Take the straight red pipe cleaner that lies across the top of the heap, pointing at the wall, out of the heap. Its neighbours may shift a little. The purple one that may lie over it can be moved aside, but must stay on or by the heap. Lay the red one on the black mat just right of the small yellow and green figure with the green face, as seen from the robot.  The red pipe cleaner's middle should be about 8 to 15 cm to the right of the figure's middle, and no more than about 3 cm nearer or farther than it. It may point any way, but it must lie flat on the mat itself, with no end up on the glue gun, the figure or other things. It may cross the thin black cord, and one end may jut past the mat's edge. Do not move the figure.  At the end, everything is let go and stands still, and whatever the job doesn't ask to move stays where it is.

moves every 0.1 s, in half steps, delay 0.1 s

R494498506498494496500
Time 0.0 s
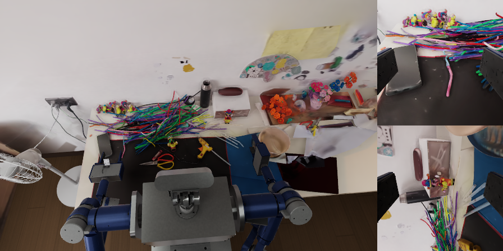C560 R582787392491535593503594465086e560776257 L385789376493536593600500508086e396774233

R485492511497488492500
R470486522495478484500
R455484531496468478500
R447484538496462472500
R441484541497458468500
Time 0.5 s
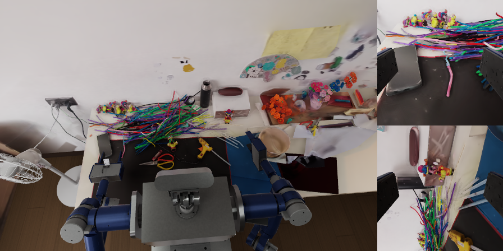C560 R574786397478542588523590463086e568782268 L385789376493536593600500508086e396774233

R436488543499458468500
R434492545501458468500
R428496547503460466484
R424500546505462462484
R414506547507464460476
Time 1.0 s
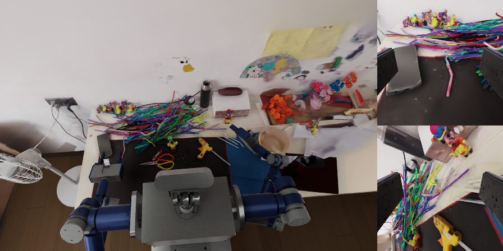C560 R555784409461552576562576480074e581787294 L385789376493536593600500508086e396774233

R406510551509468461480
R398516550513476459474
R394520550515482457478
R400522542511492461482
R409520537511498465486
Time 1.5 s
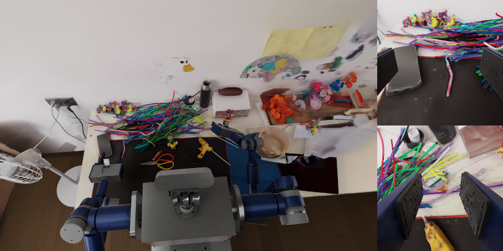C560 R529790423466561572589546503032e575784311 L385789376493536593600500508086e396774233

R428518526510500473495
R442514520508502479500
R465510511505502486500
R479504506505502492500
R494504504
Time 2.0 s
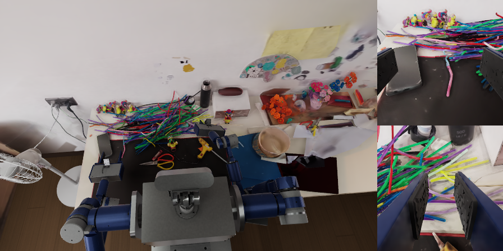C560 R513794428480562576596526505024e560779314 L385789376493536593600500508086e396774233

hold
hold
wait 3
R484498503
R466498503
R435494507
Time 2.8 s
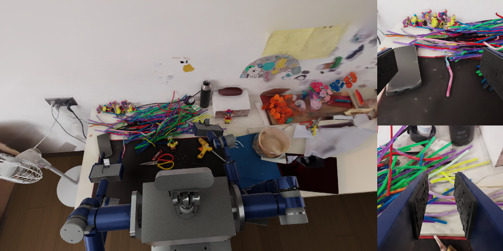C560 R510794429481562576597525504024e556778314 L385789376493536593600500508086e396774233

R411490511
R403488512
R405490513
R423500510
R441506509
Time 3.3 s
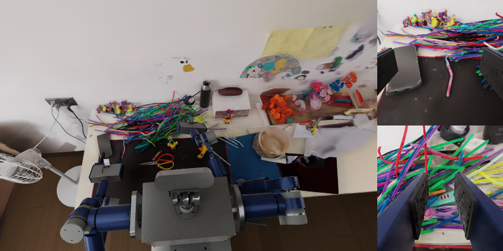C560 R489793431481562576597525504024e543770317 L385789376493536593600500508086e396774233

R467512507
R486512505
R496508504
hold
hold
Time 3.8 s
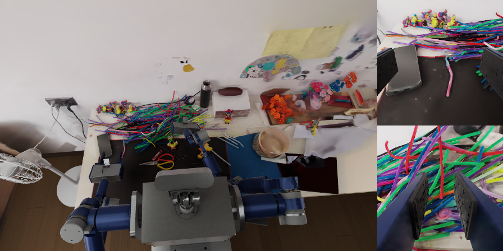C560 R480796433481562576597525505024e538766319 L385789376493536593600500508086e396774233

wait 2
R498510504
R495522508
R493536511500502500500
R491546515
R489546513
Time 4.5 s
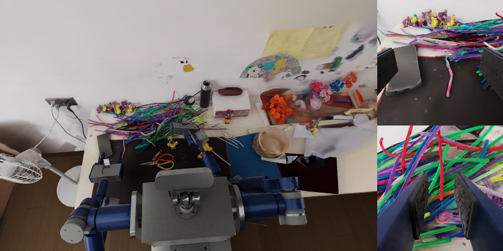C560 R479801435481561577597525504024e538766320 L385789376493536593600500508086e396774233

R491542513502502500500
R493534511502502500495
R493526508500500498495
R496516506
R498508504
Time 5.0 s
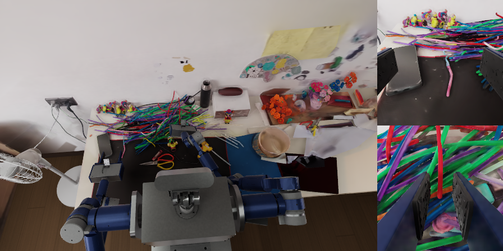C560 R477811438482561577597525503021e537764323 L385789376493536593600500508086e396774233

hold
hold
hold
hold
R500500500500500500480
R500500500500500500480
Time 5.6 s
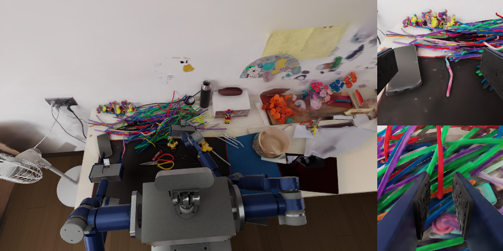C560 R477812438482561577597525503011e537763323 L385789376493536593600500508086e396774233

hold
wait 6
R499500492
R499500486496500502498
R500498472492500501498
R501496460490500499498
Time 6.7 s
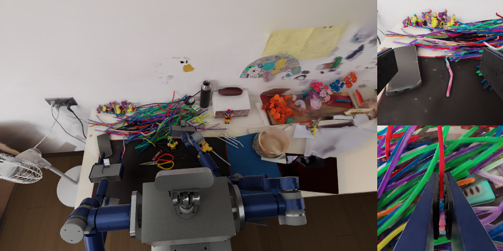C560 R477811436482562576597525502003e537764322 L385789376493536593600500508086e396774233

R502496450486498499498
R504492446484498501498
R506482450482496501498
R506476452478496500498
R507472462480496500498
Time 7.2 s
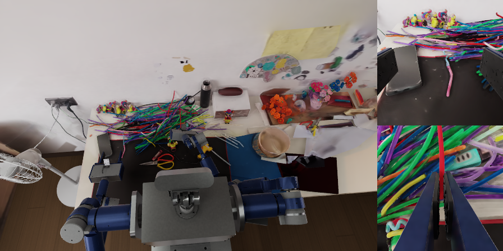C560 R478809424481572567597524501003e536766316 L385789376493536593600500508086e396774233

R506470472482496501498
R503478484488498499498
R503486492492498499498
R500494496
hold
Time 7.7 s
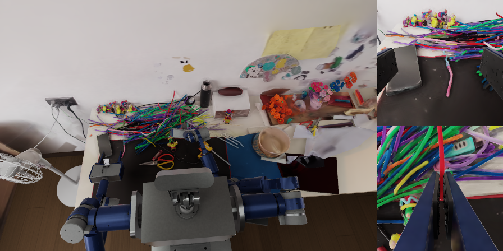C560 R480803417480581555597524500003e533763317 L385789376493536593600500508086e396774233

hold
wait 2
R509496493500502502498
R517490485502504502498
R527488460502506504498
R535488439501508508498
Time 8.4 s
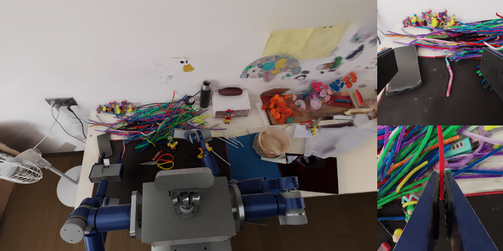C560 R482800415479580556596526499003e534764314 L385789376493536593600500508086e396774233

R532500420501510510498
R527508408501510508498
R519522405501508508498
R513530407501508508498
R509538416500506504498
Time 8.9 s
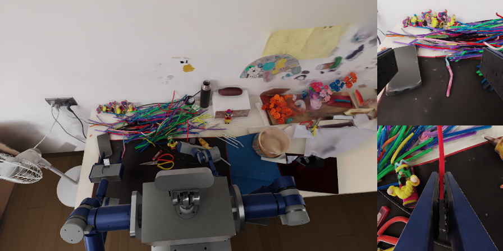C560 R489801395477577559594534491003e540773294 L385789376493536593600500508086e396774233

R503546430
R500544450
R499540466
R499528482
R501518490
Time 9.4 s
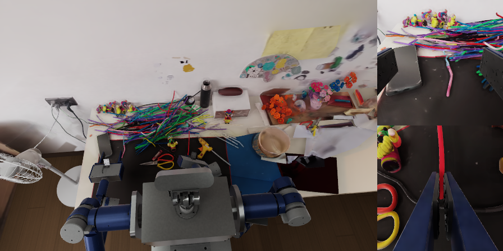C560 R490812378478577560593536488003e548776279 L385789376493536593600500508086e396774233

R500508496
hold
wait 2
R498502500
R500506500
R500508498
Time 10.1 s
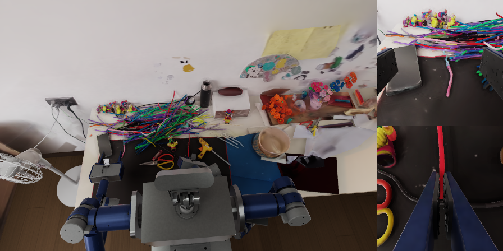C560 R490814377478577560593536488003e549777278 L385789376493536593600500508086e396774233

R500506498
R500508500
R498508500
R500506498
R500506498
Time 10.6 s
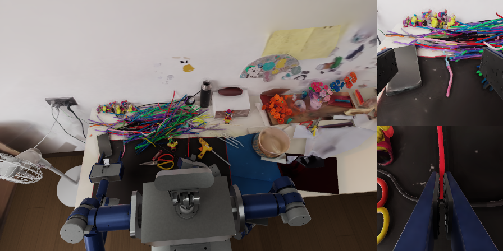C560 R490816377478577560593535489003e550777277 L385789376493536593600500508086e396774233

R500508500
R500506500
R500506500
R500500500
R500500500
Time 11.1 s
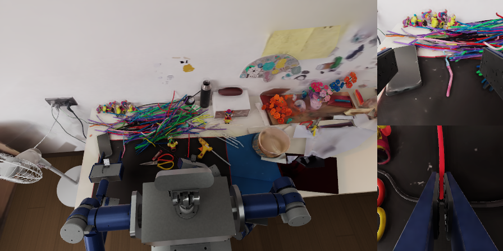C560 R490817377478577560593535489003e550777277 L385789376493536593600500508086e396774233

hold
hold
hold
R500498500500500500514
R500498500500500500512
R500498500500500500507
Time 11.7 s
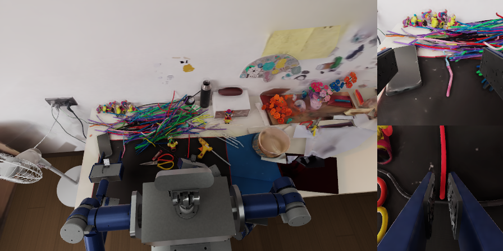C560 R490816377478577560593536489013e550777277 L385789376493536593600500508086e396774233

R500496500
R500480500
R500466500
R498478500500500500508e499502512 Le500500500
R500494500500500500508e514510521 Le500500500
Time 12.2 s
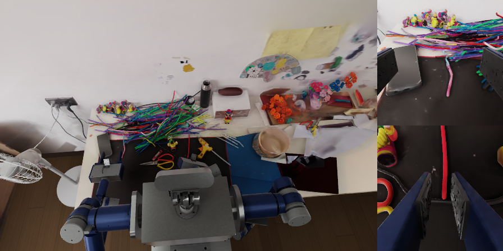C560 R490813377478577560593535488018e549776277 L385789376493536593600500508086e396774233

Re520512524 Le500500500
Re520512526 Le500500500
Re520512526 Le500500500
R506466500
R508466501e506504525 Le500500500
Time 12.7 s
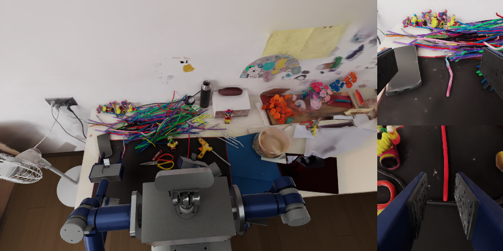C560 R491811377478577560593535488025e553779283 L385789376493536593600500508086e396774233

R500490502e519510534 Le500500500
Re525512536 Le500500500
Re525512536 Le500500500
R510466501
R510466501500500500505e508502531 Le500500500
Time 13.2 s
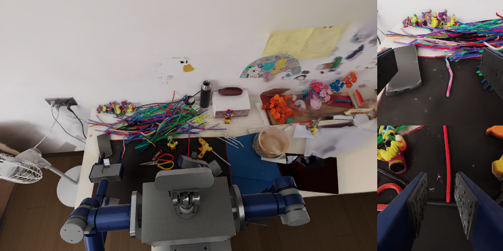C560 R491807377478577560593536488025e555780289 L385789376493536593600500508086e396774233

R514460501500500500505
R526442502
R522450502
R516466501
R508484501
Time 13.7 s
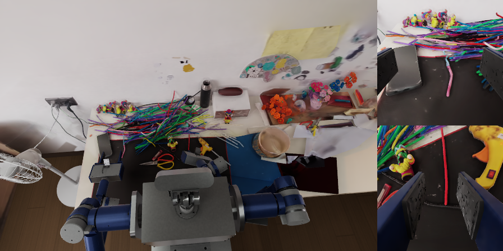C560 R496794378478577560593535489030e553780294 L385789376493536593600500508086e396774233

hold
hold
hold
hold
hold
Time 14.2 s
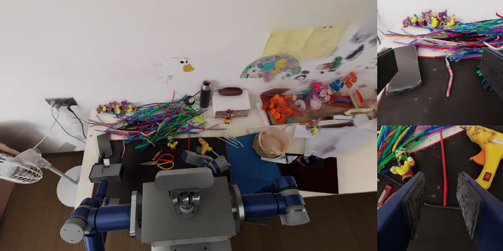C560 R497793378478577560593535488030e553780295 L385789376493536593600500508086e396774233

hold
hold
hold
hold
hold
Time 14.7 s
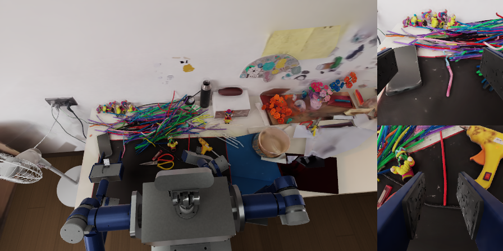C560 R497793378478577560593535488030e553780295 L385789376493536593600500508086e396774233

hold
hold
hold
hold
hold
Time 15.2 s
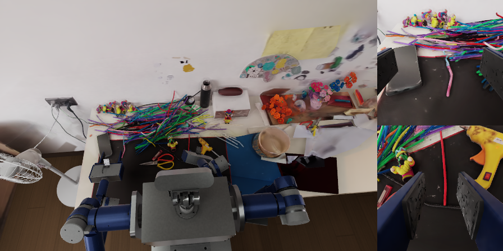C560 R497793378478577560593535488030e553780295 L385789376493536593600500508086e396774233

hold
hold
hold
hold
hold
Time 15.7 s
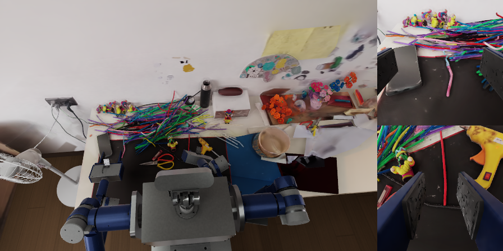C560 R497793378478577560593535488030e553780295 L385789376493536593600500508086e396774233

done
